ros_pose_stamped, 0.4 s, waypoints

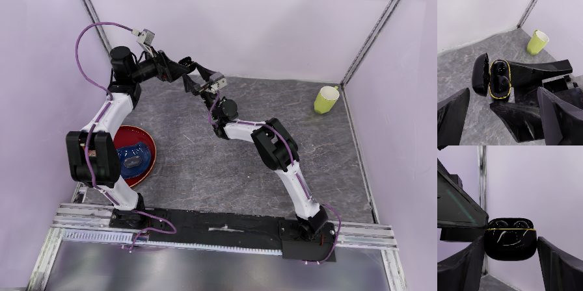R 464 146 308, 55 52 66, 68 -73 1, 54. L 454 177 328, 64 -77 0, -70 -58 42, 69. Camera -191 6 919, 50 3 -87, 7 -100 1
right_pose: {position: {x: 0.4637, y: 0.1455, z: 0.3078}, orientation: {x: -0.383, y: -0.155, z: -0.848, w: 0.334}}
right_gripper: {position: 0.0542}
left_pose: {position: {x: 0.4540, y: 0.1766, z: 0.3275}, orientation: {x: 0.691, y: -0.155, z: 0.560, w: 0.430}}
left_gripper: {position: 0.0691}

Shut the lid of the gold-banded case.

right_pose: {position: {x: 0.4637, y: 0.1450, z: 0.3083}, orientation: {x: -0.382, y: -0.153, z: -0.848, w: 0.333}}
right_gripper: {position: 0.0129}
left_pose: {position: {x: 0.4582, y: 0.1626, z: 0.3378}, orientation: {x: 0.689, y: -0.148, z: 0.575, w: 0.415}}
left_gripper: {position: 0.0696}
